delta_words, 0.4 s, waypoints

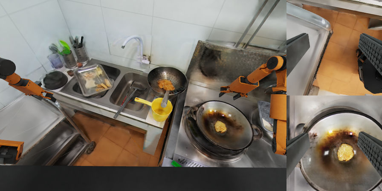R 511 616 486, 6 96 26, 97 1 -24, 71. L -499 621 444, 5 97 23, 99 -1 -17, 71. Base. Camera 858, 3 79 62, 100 -4 0

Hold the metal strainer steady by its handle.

R right 0 cw 1 open 2 L right 0 tipaway 0 open 2 B499512524
